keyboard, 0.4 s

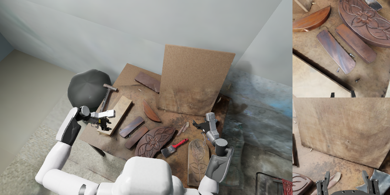R 379 1068 426, -16 58 80, 98 0 19, 70. L -227 1123 408, 45 89 5, 8 1 -100, 35. Camera 1260, 2 87 49, 100 -2 0

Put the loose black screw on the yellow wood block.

L> d8 f17 s14 i1 e15 j7 x13
